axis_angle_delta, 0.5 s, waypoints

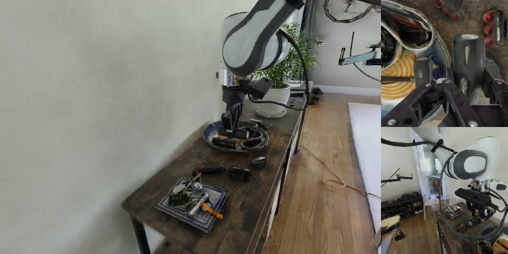R 590 -108 127, 1 -2 -100, -5 100 -2, 38. Camera 369 431 430, 54 -73 -43, -82 -57 -7

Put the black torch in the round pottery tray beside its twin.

position: 9.8 -14.9 -0.6; rotation: 0.04 0.00 -1.00 31.4; gripper: 0.0
